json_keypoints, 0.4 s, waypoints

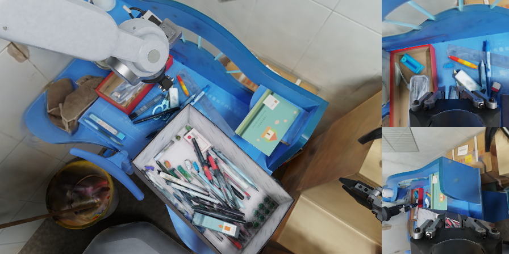R 504 -233 255, 23 70 -68, -4 -69 -72, 26. L 546 234 79, 23 11 -97, -8 -99 -13, 22. Camera 289 -29 780, 27 17 -95, 56 -83 1
{"right": {"points": [477.1, -317.1, 336.3, 505.4, -217.5, 271.4, 503.4, -248.9, 238.4]}, "left": {"points": [517.8, 220.2, 195.0, 544.3, 213.2, 76.3, 547.7, 254.2, 81.9]}}

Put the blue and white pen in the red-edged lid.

{"right": {"points": [477.2, -317.2, 336.4, 505.6, -217.5, 271.7, 503.5, -249.1, 238.5]}, "left": {"points": [567.0, 134.8, 180.9, 606.0, 118.9, 66.7, 609.8, 158.8, 69.6]}}
